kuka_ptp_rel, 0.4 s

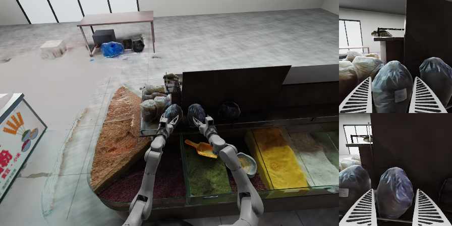R joints -14 -47 -14 -106 69 -50 -27, 787 -287 449, 95 9 -29, 9 -100 1, 98. L joints 13 -16 15 -90 4 49 1, 824 -65 450, 94 -31 -17, -31 -95 1, 98. Camera -58 -26 1379, 70 -3 -71, -7 -100 -3

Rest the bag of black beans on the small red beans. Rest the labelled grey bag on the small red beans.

R: PTP_REL {A1 5.29, A2 2.65, A3 -4.23, A4 6.09, A5 -3.33, A6 0.93, A7 2.39}
R: GRIP(99.8)
L: PTP_REL {A1 -3.28, A2 1.50, A3 1.07, A4 5.49, A5 -4.78, A6 -2.83, A7 2.82}
L: GRIP(100.1)
